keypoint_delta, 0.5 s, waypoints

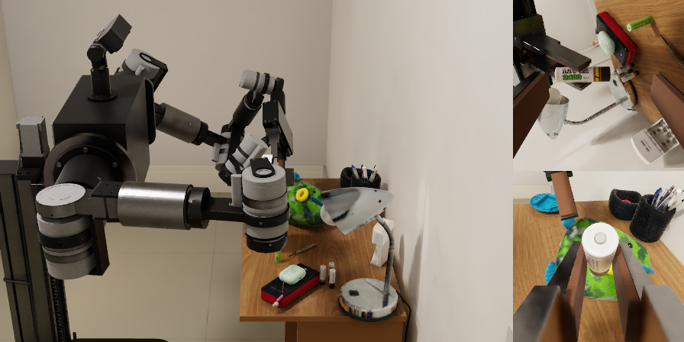R 60 896 1829, 41 40 82, 91 -17 -37, 14. L 57 890 1907, -2 39 -92, 32 87 37, 58. Camera 1083, 0 43 90, 100 0 0

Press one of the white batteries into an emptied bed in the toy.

R505505531498492503487493511 L500500500499496498502504501
